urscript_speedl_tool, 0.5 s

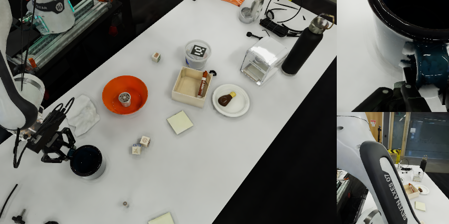R -323 862 270, 55 80 -26, -43 0 -90, 25. Camera 903, 1 89 46, 100 -1 0

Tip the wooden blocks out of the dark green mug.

speedl(in_tool([-0.001, 0.000, 0.000, 0.00, 0.01, 0.01]), a=5)
rq_move(254)
